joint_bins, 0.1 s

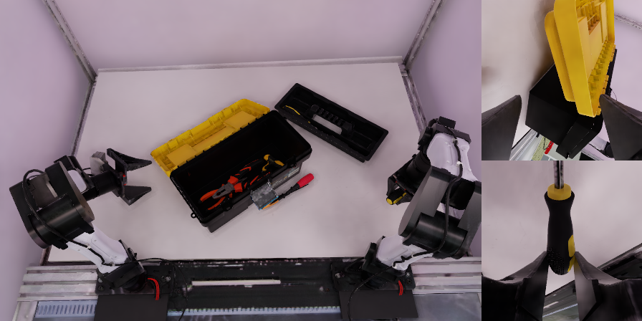R joints -28 84 54 -58 0 26, 195 -392 72, 3 -2 -100, -81 -59 -1, 30. L joints 33 93 35 -16 62 -31, 277 297 74, 60 -67 -43, 44 -17 88, 88. Camera -199 -9 956, 51 3 -86, -1 -100 -4

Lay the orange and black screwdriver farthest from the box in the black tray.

131 132 134 125 127 116 0 128 128 128 128 128 128 254
